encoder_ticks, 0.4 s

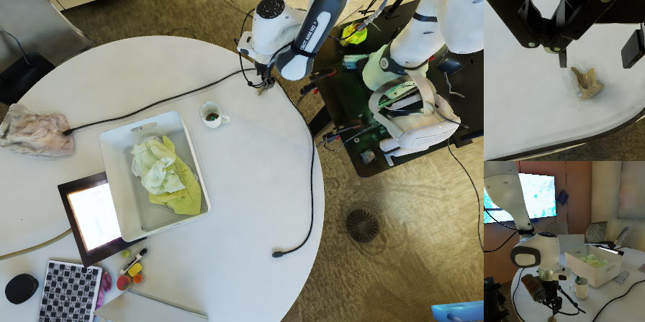R joints -15 25 -3 -146 12 170 -34, 401 -149 99, -3 2 -100, 7 -100 -2, 61. Camera 631 281 949, -6 -18 -98, -95 32 0
1879,2334,2009,387,2185,3981,1662,61

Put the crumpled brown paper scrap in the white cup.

1869,2349,2016,368,2170,4037,1623,61
